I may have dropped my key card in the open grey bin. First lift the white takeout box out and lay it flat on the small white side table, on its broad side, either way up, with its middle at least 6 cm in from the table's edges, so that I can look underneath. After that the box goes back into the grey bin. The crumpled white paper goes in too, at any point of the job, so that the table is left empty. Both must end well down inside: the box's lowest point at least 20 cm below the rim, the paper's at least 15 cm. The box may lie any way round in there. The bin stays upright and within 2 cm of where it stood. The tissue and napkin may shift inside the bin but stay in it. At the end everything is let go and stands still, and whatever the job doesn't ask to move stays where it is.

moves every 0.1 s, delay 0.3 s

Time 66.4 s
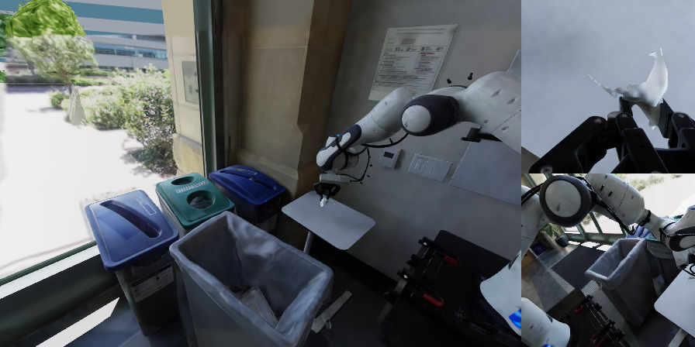C526 R593653486501600498401501510029e623517396

R480480469502476501490
R482482474503479501490
R480481472503478501490
R478480471503476501490
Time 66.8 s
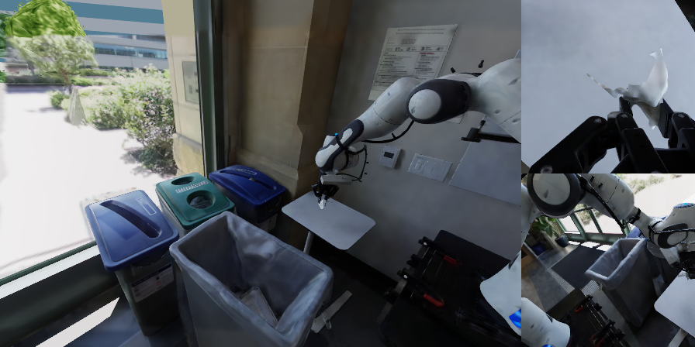C526 R587649476501600498400501490028e621509393

R481482476503478501490
R479481474503477502490
R478480473503476502490
R480482478503479502490
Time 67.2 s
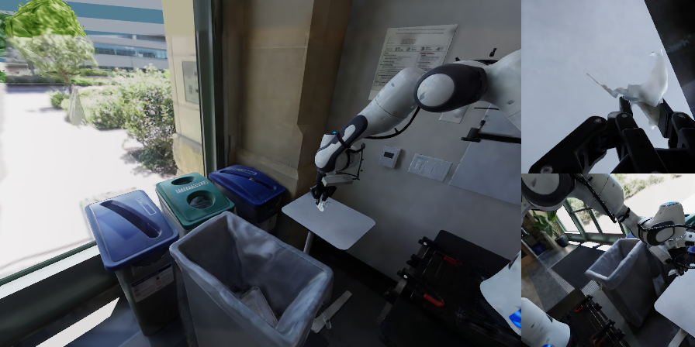C526 R581644465502600498405501469028e620501388

R478480476503478502490
R476479474503476502490
R479481479503479502490
R477480477503478502490
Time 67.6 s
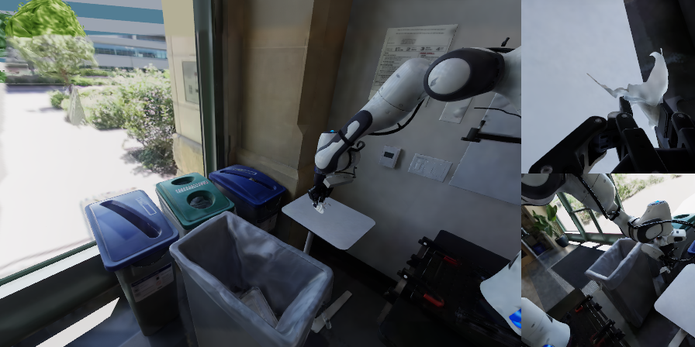C526 R576641456502600497412500453028e619496384

R476480475503476502490
R479482480504478502490
R476481478504477502490
R475480476504476503490
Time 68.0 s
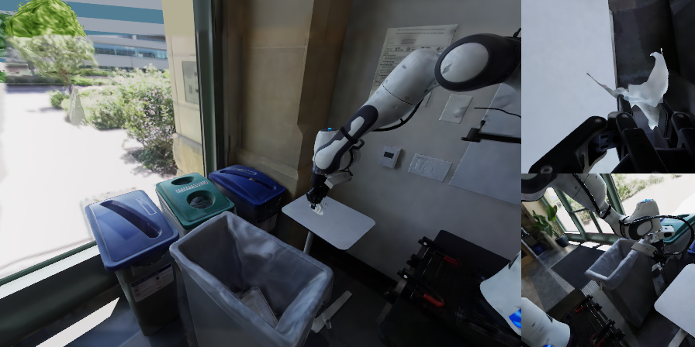C526 R569636446502600497424500435028e619490380

R477482481503479503490
R475481478503478503490
R474480477503476503490
R477482481503479503490
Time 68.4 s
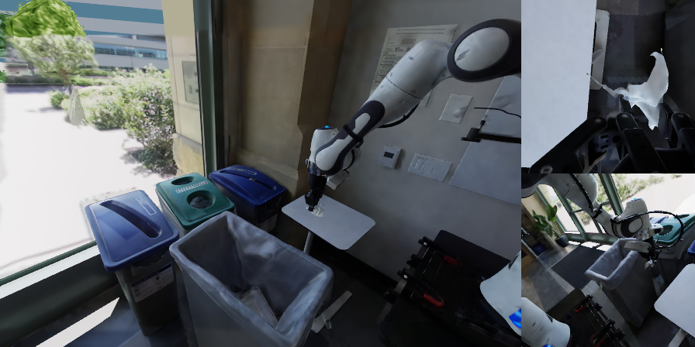C526 R563632436502600497438499421028e619486376

R474483478503478503490
R473483477503476503490
R476485482503479503490
R473486479503478503490
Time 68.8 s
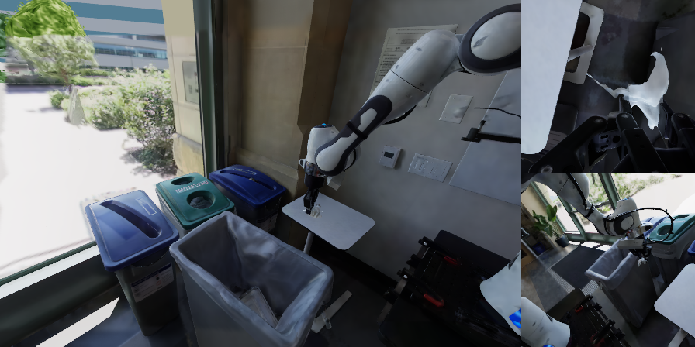C526 R558629428502600497452498412028e619483373

R472487477502476503490
R475488482502479503490
R473489479502478503490
R472490477502476502490
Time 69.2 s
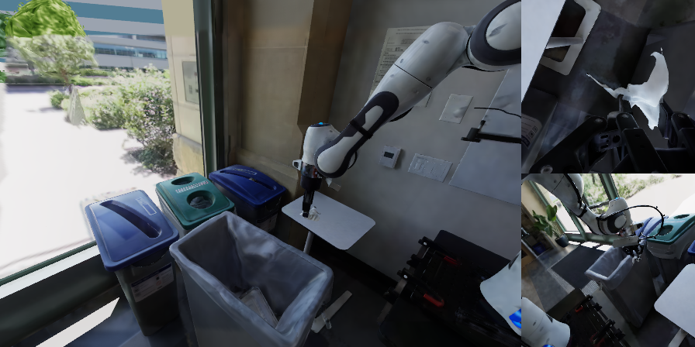C526 R552626417502600497473498404028e619480369

R475491482502479502490
R472492479502478502490
R471493476501476502490
R475494482501479502490
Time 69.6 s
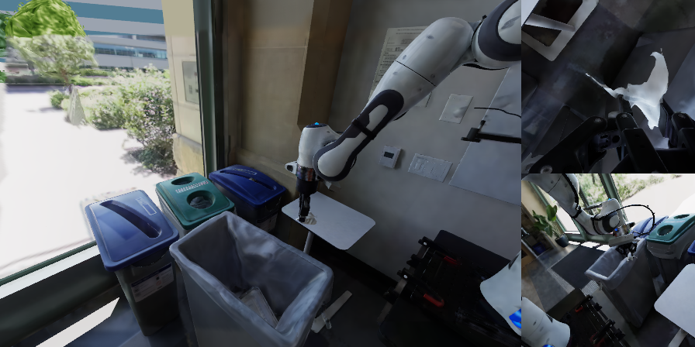C526 R546625409501600497490497401029e618479367

R472496479501478502490
R470498477501477502490
R473499482501480502490
R469501478500479503490
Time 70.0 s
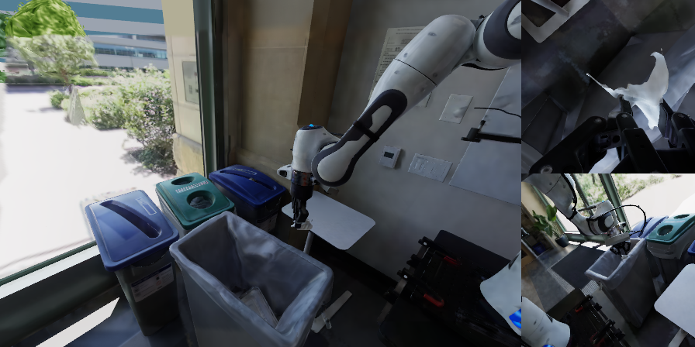C526 R540625398501600496512496401028e617479365

R466503477500477503490
R469504482500479503490
R465505480500478502490
R461505479499477502490
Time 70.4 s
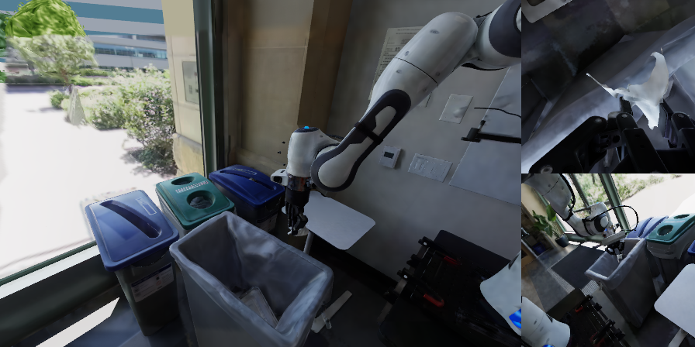C526 R535625388502600496531496405028e615479363

R463504484500480503490
R460505482499479503490
R459506479499477503490
R462505484499480503490
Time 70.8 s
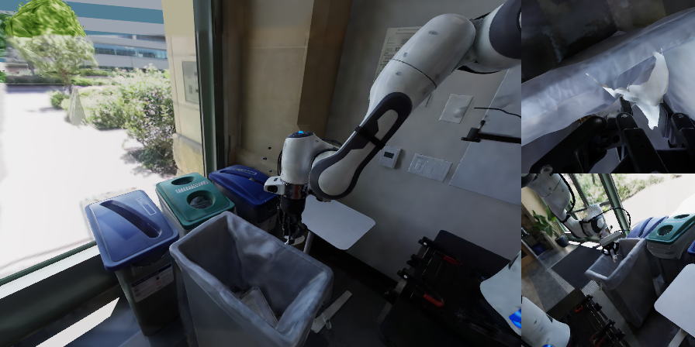C526 R530626378503600495549494413028e612481362

R459506481499479503490
R460506482500479503490
R461505483500480503490
R462505485500482503490
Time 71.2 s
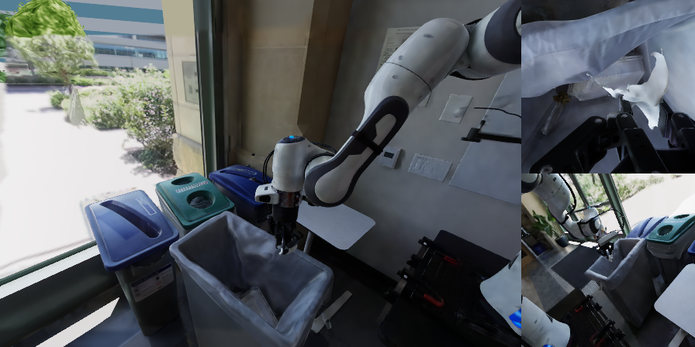C526 R525627370503600493563493423028e610483361

R465504489499485503490
R467503493499487503490
R470502497500489504490
R472502500500490504490
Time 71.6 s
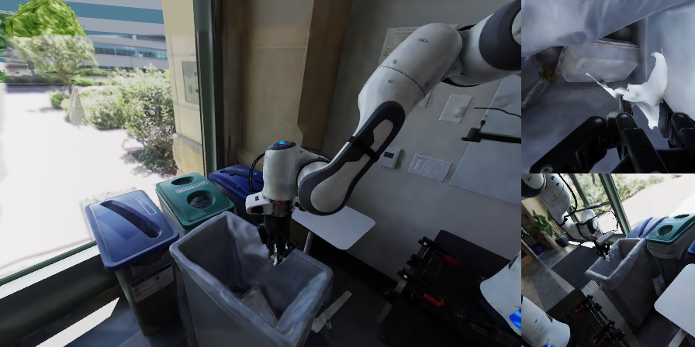C526 R520629361505600493577492437028e606487360

R474501502500492503490
R475501502500493503490
R475501502500493503490
R475501501500493503490
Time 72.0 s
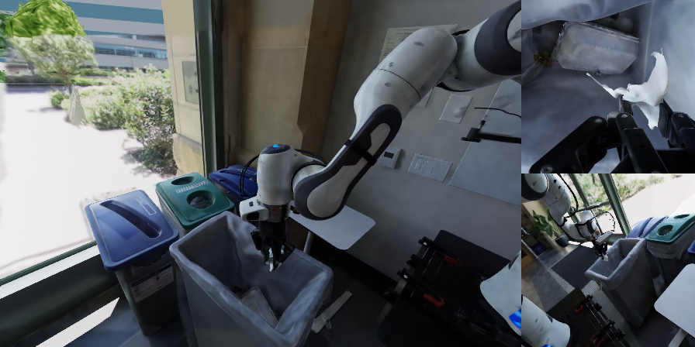C526 R517629358505600492582492444028e604489360

R475501501500494503490
R476500503500495503490
R478500505500496503490
R479500507500497503490
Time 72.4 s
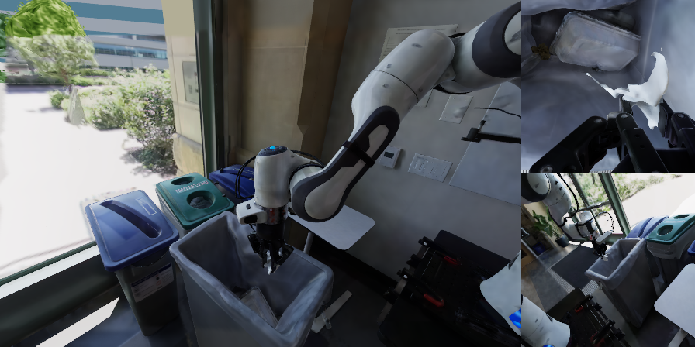C526 R516630356505600492584491447028e603490360

R480499508501498503490
R481499509501498503490
R481499508501498503490
R483499507500499503490
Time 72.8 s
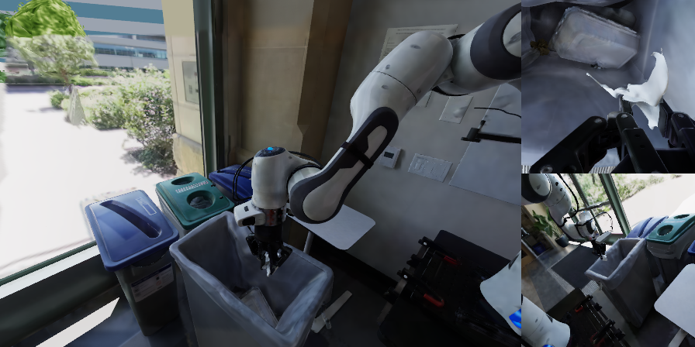C526 R515630355506600492585491449028e603490360

R487500505
R492500504
R497500502
hold
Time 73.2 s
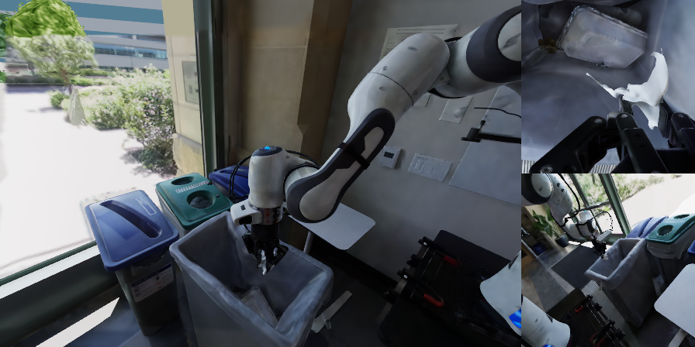C526 R511630356504600493586493450028e602492360

R502499500
R502498500
R502498499
R502499499
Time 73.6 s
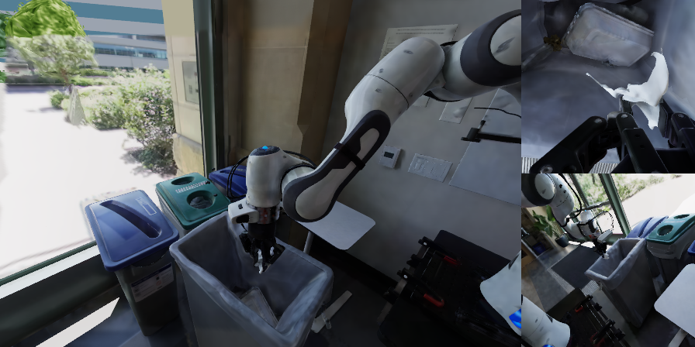C526 R509630357503600492586494450028e602493361

R502499499
R502499500
R502499500
R502499500
R502499500
R502499500
R502499500
R502499500
R502499500
R502499500
R501498501
R501498501
R501498501
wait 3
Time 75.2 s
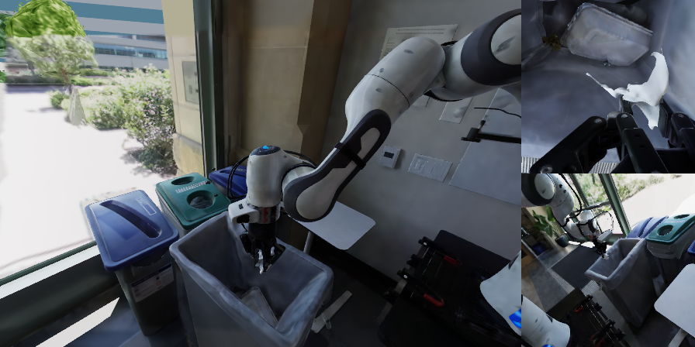C526 R510630357503600492586494450028e602493361

hold
hold
hold
hold
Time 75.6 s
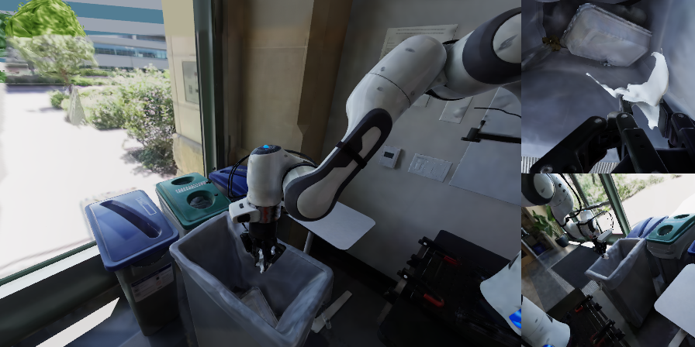C526 R510630357503600492587494450028e602493361

hold
R499514493497501501490
R501527487495503501490
R501540481492505501490
R500550477490506502490
R498554476488507502490
R495543481490507502490
R493542481490507502490
R490541480490507503490
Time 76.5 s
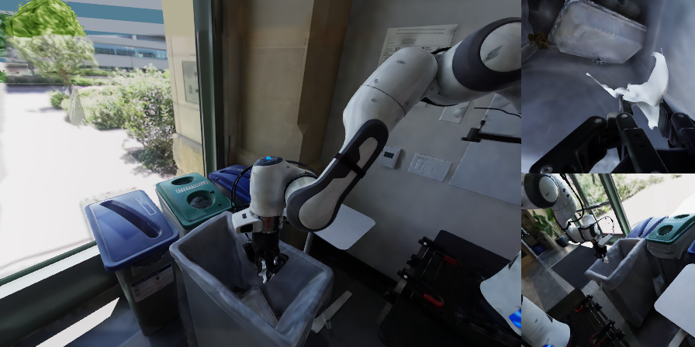C526 R513638353503599488586491449028e600497363

R489545478489507503490
R488540481490506503490
R488544482490506502490
R488546483490506503490
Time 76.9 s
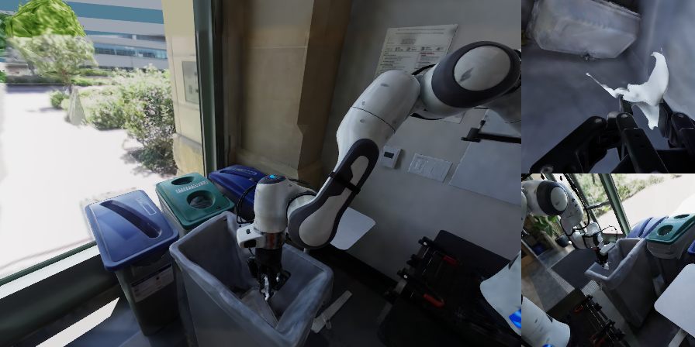C526 R515651348502598480583487445028e598506366

R488550483489507503490
R488543485490506503490
R488546486490505503490
R487548487490505503490
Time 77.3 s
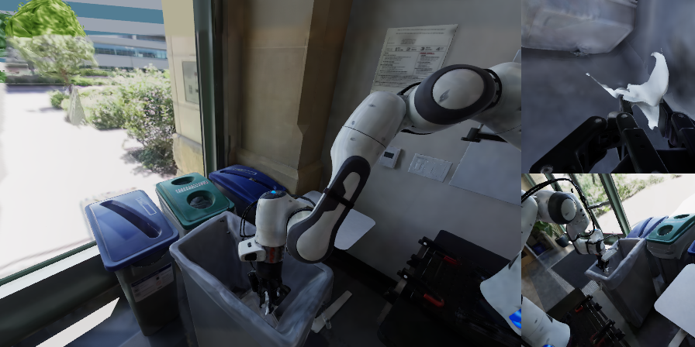C526 R516662344501596473580483443028e596515368

R487553486490506503490
R488546488491505503490
R488549490492505503490
R488550491493505503490
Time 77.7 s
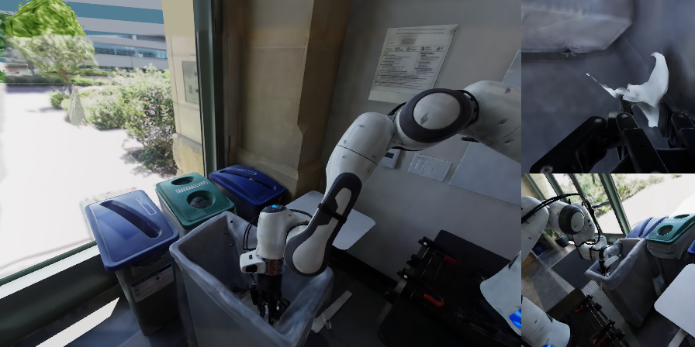C526 R517673340500594467578479441028e595526371

R488546493493504503490
R488546494495503503490
R489543495496503503490
R489540496497503503490
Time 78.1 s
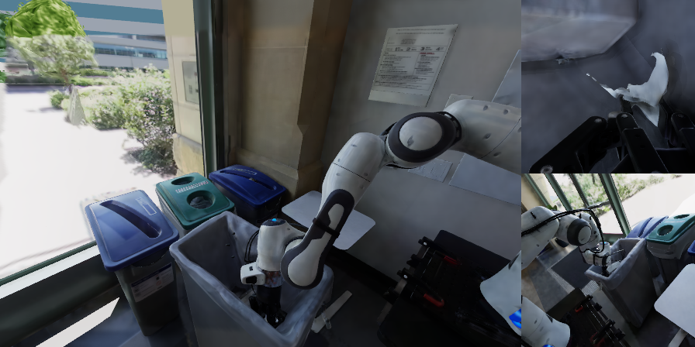C526 R517685338499593462576477440028e595538371

R490535497497502502490
R490531497498502502490
R491527497e497528483
R492524496e496524482
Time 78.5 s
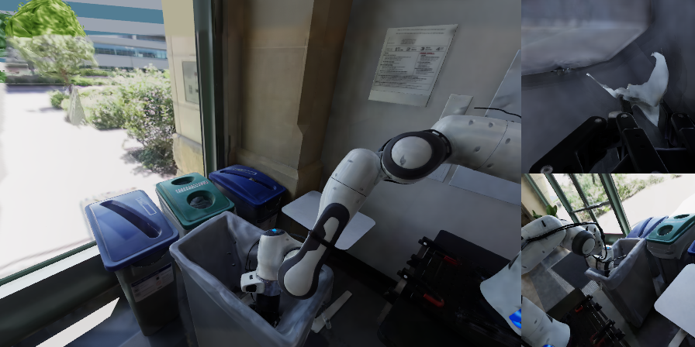C526 R516693338497592461576476439028e595547370

R494521497
R495521498
R497521499
R498522499
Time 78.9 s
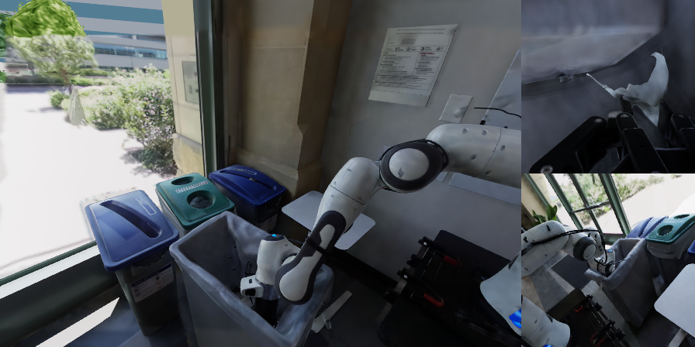C526 R515698338496591459575476439028e595552368

R499520499
R499517499
R499514499e497512487
R499512499e496509488
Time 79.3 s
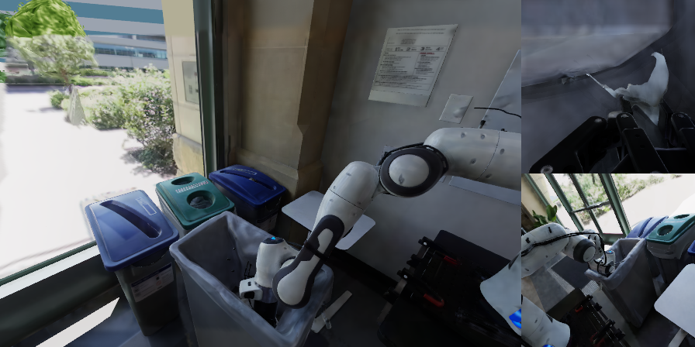C526 R514700337495591460576477439028e595555366

R499511499
R499509498
R500507499
R501504501
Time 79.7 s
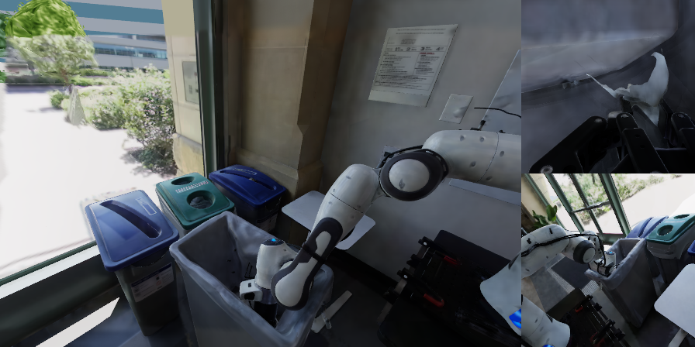C526 R514702337495591459575477439028e594556365

R501501502
R501499502
R500498501
R501498500
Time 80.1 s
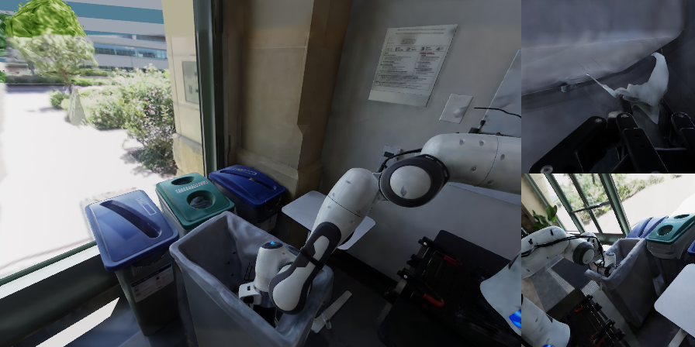C526 R514704337495591459575477439028e594558363

R501498499
R501498499
R501498499
R501498499
R501498499
R501498499
R501498499
R501498499
R501498499
R501498499
R501498499
R501498499
R501498500
hold
R500499501500500500530
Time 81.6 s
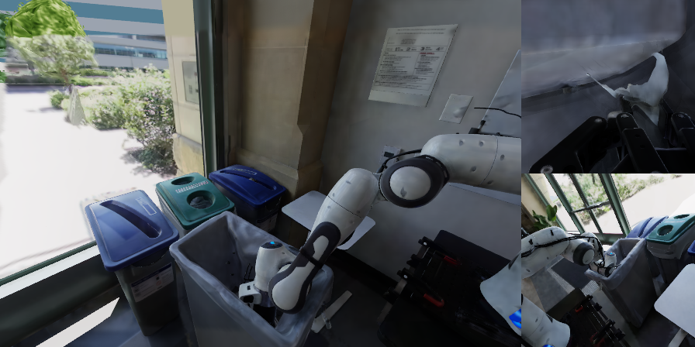C526 R514704337495591459575476439028e594558363

R500499500500500500530
R500500500500500500530
R500500500500500500520
R500501500500500500511
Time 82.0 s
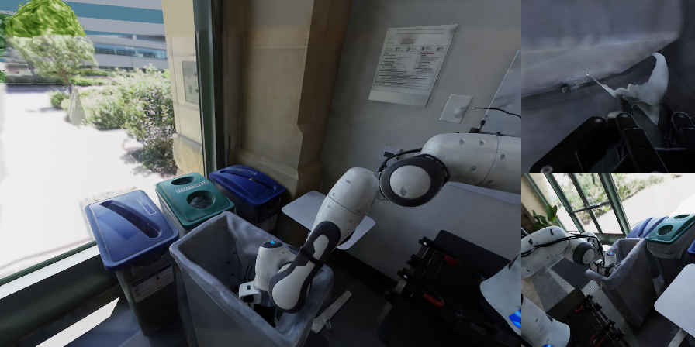C526 R514704337496591459575476439033e594558363

hold
hold
hold
hold
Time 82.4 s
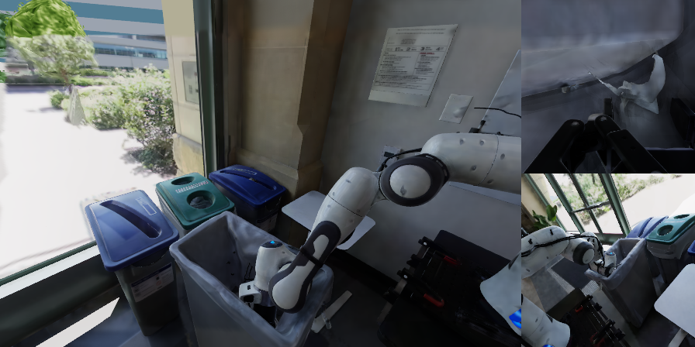C526 R514704337496591459575476439058e594557363

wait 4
R500490501
R500479503
R500467504
R501458506501499500500
R502446507504498500500
R504437507506498499500
R505428508508497499500
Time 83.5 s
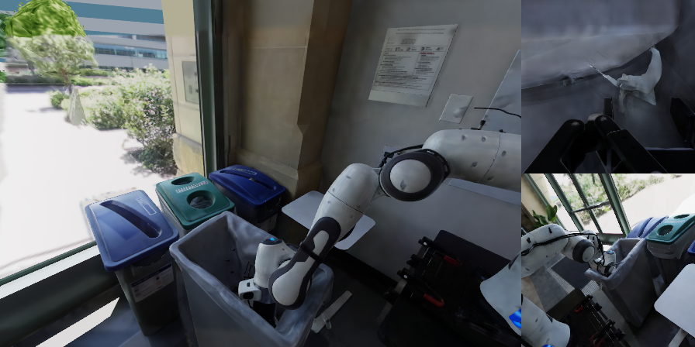C526 R513698338495591459576476439058e593552365

R506422510510497498500
R507420515512496498500
R509420518514495498500
R509422523515494497500
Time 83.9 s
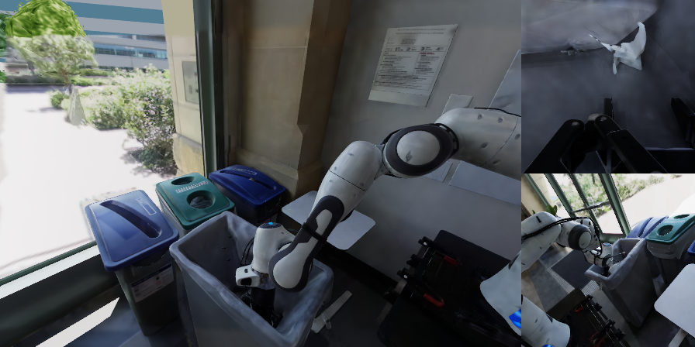C526 R511681339496592461578478442058e593536367

R508424526516494497500
R505425530517493497500
R503426533518493497500
R501432532517494498500
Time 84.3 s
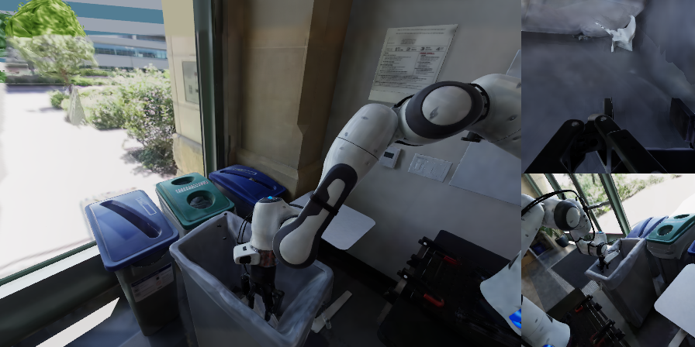C526 R511659344498595470581484444058e594515366

R500438530516494498500
R500452524514496499500
R499464519511497499500
R499479511508498500500
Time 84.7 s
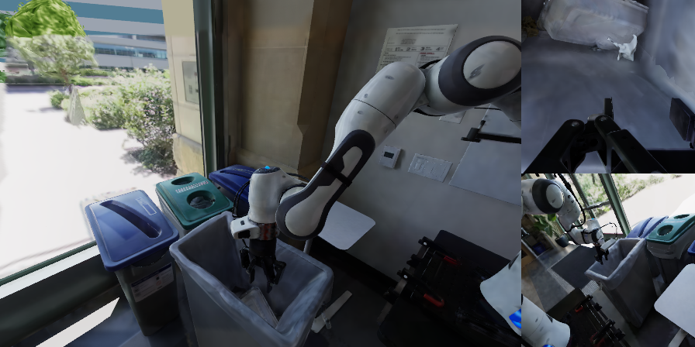C526 R510641352502598481585489448058e598500362

R499489506506499500500
R498496503505500500500
R497498502504500500500
R495497502504500500500
